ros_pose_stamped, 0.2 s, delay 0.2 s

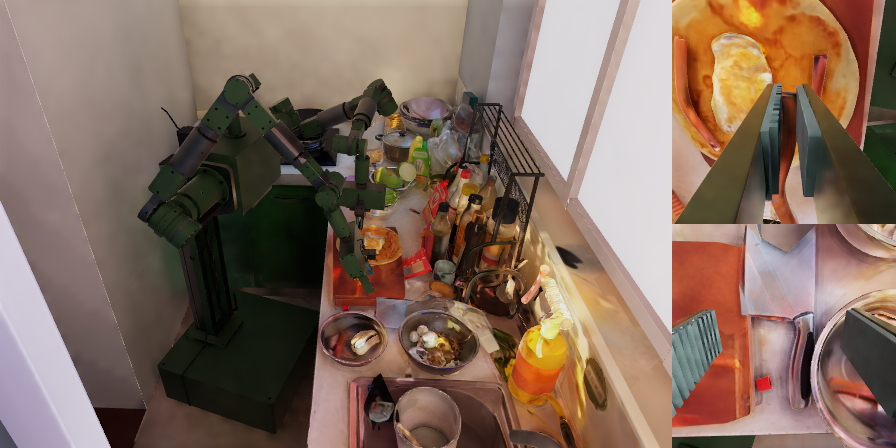R 509 -219 142, 40 10 -91, 31 -95 3, 69. L 399 42 135, -2 5 -100, -98 -18 1, 8. Camera 787 -1241 1052, -28 77 -56, 94 34 0
right_pose: {position: {x: 0.5093, y: -0.2187, z: 0.1420}, orientation: {x: -0.965, y: -0.157, z: -0.211, w: 0.018}}
right_gripper: {position: 0.0693}
left_pose: {position: {x: 0.3993, y: 0.0418, z: 0.1347}, orientation: {x: -0.769, y: 0.638, z: 0.025, w: 0.012}}
left_gripper: {position: 0.0082}

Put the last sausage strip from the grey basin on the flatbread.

right_pose: {position: {x: 0.5229, y: -0.2474, z: 0.1293}, orientation: {x: -0.969, y: -0.109, z: -0.222, w: 0.017}}
right_gripper: {position: 0.0698}
left_pose: {position: {x: 0.3955, y: 0.0108, z: 0.0700}, orientation: {x: -0.768, y: 0.640, z: 0.028, w: 0.013}}
left_gripper: {position: 0.0017}
